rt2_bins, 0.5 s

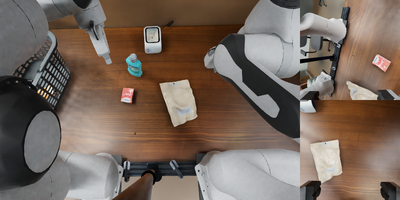R 323 -242 321, -3 0 -100, 2 -100 -1, 78. L 375 178 331, -56 -25 -79, 75 25 -62, 67. Camera 23 29 896, 32 1 -95, -2 -100 -1

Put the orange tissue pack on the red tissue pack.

0 128 128 128 128 128 128 0 125 187 131 122 105 137 30
